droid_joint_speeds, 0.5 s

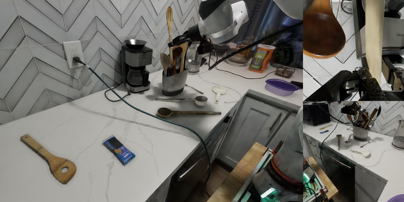R joints 17 -14 -12 -130 61 171 -64, 651 8 294, 82 24 -52, -23 97 8, 22. Camera 77 617 468, 64 -55 -54, -62 -78 6

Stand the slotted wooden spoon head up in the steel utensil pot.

[0.15, 0.22, -0.17, 0.04, 1.35, -0.05, -1.35, 1.00]
